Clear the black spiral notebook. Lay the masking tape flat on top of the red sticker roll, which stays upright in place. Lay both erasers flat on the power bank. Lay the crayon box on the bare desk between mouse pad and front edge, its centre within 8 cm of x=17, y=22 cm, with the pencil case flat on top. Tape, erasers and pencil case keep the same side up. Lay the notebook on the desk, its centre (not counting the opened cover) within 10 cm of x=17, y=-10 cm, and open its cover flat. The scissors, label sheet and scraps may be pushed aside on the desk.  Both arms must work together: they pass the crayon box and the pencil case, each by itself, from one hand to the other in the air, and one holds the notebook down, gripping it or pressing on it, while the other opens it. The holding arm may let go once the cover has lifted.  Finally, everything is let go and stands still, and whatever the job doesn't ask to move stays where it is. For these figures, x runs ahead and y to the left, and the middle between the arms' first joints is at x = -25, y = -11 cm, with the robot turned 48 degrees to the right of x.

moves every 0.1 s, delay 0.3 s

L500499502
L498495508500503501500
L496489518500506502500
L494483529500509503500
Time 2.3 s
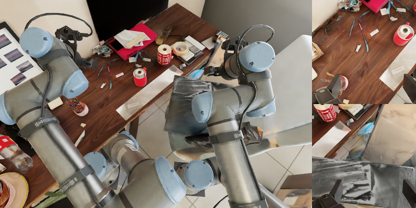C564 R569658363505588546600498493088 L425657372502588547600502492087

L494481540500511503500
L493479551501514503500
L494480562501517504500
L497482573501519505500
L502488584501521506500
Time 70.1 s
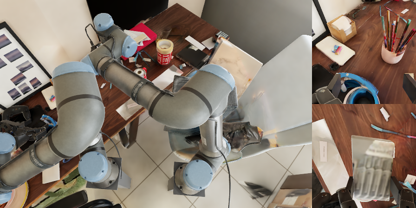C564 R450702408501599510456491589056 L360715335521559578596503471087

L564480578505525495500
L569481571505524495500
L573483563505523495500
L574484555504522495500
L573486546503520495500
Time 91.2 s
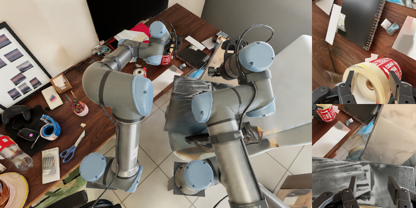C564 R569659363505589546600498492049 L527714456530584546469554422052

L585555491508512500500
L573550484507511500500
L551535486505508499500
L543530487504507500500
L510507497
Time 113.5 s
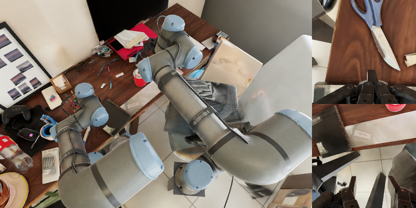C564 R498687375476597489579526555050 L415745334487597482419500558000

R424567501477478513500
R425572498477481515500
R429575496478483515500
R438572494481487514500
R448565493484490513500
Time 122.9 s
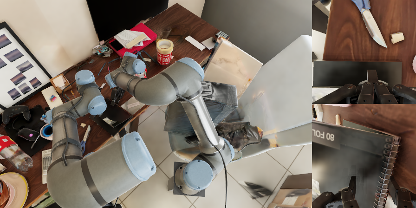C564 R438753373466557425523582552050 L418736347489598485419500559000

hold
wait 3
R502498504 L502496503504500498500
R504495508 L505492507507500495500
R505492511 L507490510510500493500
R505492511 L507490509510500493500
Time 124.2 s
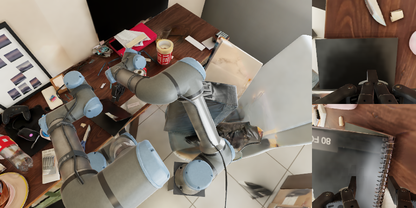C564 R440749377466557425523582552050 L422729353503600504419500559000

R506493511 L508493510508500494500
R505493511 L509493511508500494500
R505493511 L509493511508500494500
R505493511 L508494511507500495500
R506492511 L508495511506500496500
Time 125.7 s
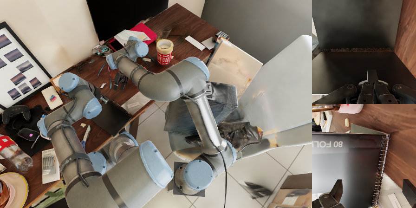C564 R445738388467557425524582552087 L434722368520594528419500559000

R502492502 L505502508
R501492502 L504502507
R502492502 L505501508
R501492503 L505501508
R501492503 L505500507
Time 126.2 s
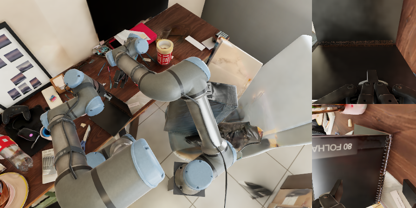C564 R445734390467557425524582552087 L437723373520594528419500559000

R501493502 L504499506
R501494502 L504497507
R501494501 L503497506
R501492503 L504496507
R502491503 L506494509
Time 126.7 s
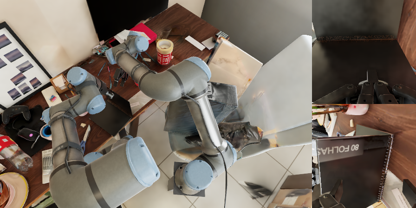C564 R446732390467557425524582552087 L439723376520594528419500559000

R502489504 L507492511
R502489503 L507491511
R501492502 L504495507
R501495501 L501498503
R501498500
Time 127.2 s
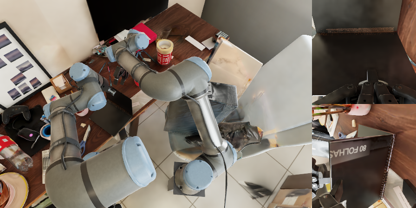C564 R446728392467557425524582552087 L442720380520594528419500559000

hold
hold
hold
R505495505
R518481517
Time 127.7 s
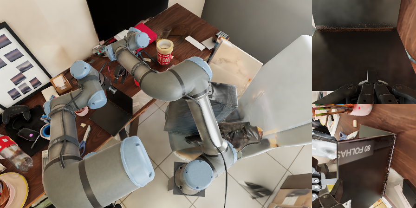C564 R446727392466557425524582552087 L443719381520594528419500559000

R536463532
R552452538
R559448536
R555452527
R538468517
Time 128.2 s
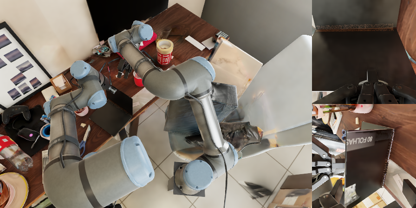C564 R455717399466557425524582552087 L443719381520594528419500559000

R518487507
R504499502
R500502500
R500502500
R500502500
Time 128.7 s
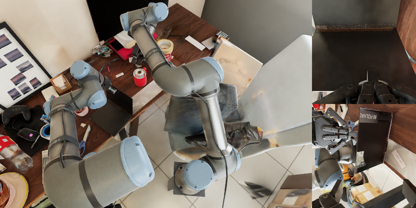C564 R473701407466557425524582552087 L443719381520594528419500559000

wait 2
L501503503
L503512512
L507524524
L512537533
L518547537
L523554537
L527556533
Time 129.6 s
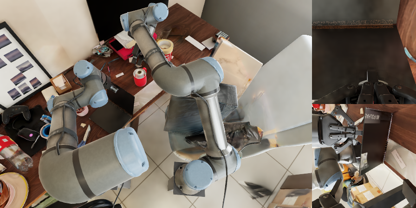C564 R473702407466557425524582552087 L444725386520594528419500559000

L527553527
L524543519
L517528511
L508512505
L502503502
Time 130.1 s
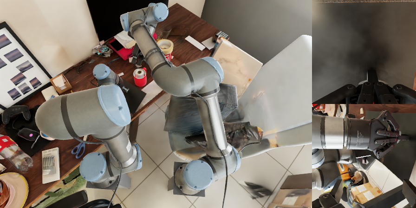C564 R473702407466557425524582552087 L455749400520594528419500559000

hold
hold
hold
L500494501
L500489501
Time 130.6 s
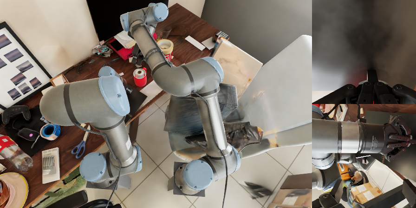C564 R473702407466557425524582552087 L458754402520594527419500559000

L500485500500500500514
L500486500500500500509
L500485500500500500528
L500485501500500500517
L500485501501500500538
L500486501501500500526
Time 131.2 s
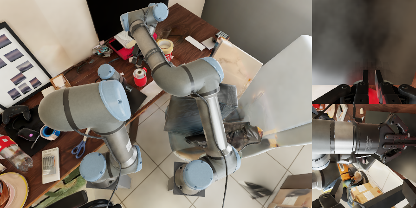C564 R473702407466557425524582552087 L458750402520594527419500559011

L500485500500500500539
L500485500500500500530
L500485500500500500538
L500485500500500500527
L500490501500500500519
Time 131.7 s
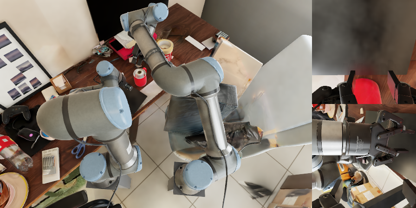C564 R473702407466557425524582552087 L458744402520594528419500559049

L500495501500500500509
hold
hold
hold
hold
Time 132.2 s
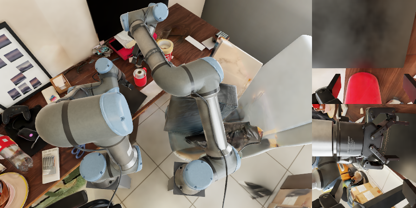C564 R473702407466557425524582552087 L458739402520594527419500559087

hold
hold
hold
hold
hold
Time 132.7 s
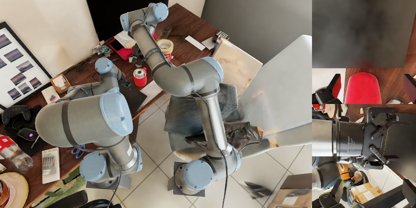C564 R473702407466557425524582552087 L458739402520594527419500559087

hold
hold
hold
hold
hold
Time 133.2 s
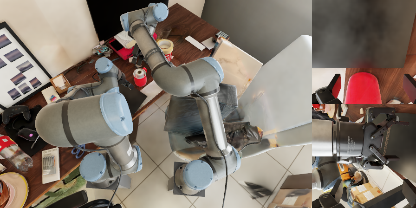C564 R473702407466557425524582552087 L458739402520594527419500559087

done
